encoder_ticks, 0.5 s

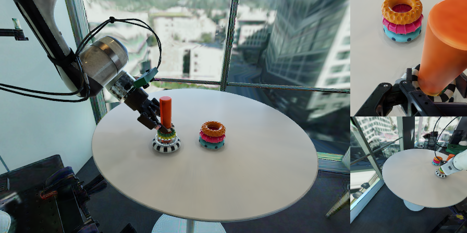R joints 7 12 6 -141 -91 139 -37, 524 8 90, 49 -56 -67, -75 -66 0, 60. Camera 212 -419 417, 55 68 -48, 78 -63 1
2130,2188,2112,444,1013,3632,1630,60

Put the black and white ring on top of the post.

2130,2204,2109,456,1012,3641,1631,87
